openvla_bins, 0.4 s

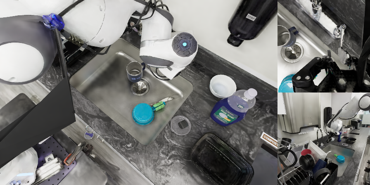R 180 -129 838, 15 2 99, 99 -7 -15, 38. Camera 773, -1 -45 -89

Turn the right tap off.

129 128 128 128 128 128 111
